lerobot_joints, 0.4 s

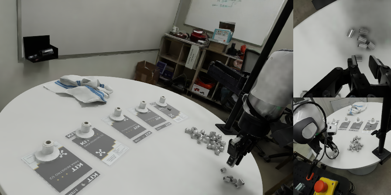R joints -20 35 -5 -151 -21 185 21, 347 -126 55, -2 2 -100, 39 92 1, 27. Camera 380 460 403, 43 -81 -41, -80 -55 25
{"j1.pos": -20.4, "j2.pos": 34.9, "j3.pos": -4.6, "j4.pos": -150.8, "j5.pos": -21.1, "j6.pos": 185.2, "j7.pos": 20.6, "grip.pos": 31}

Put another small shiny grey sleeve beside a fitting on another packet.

{"j1.pos": -19.2, "j2.pos": 36.5, "j3.pos": -5.7, "j4.pos": -148.5, "j5.pos": -22.0, "j6.pos": 186.1, "j7.pos": 21.8, "grip.pos": 32}
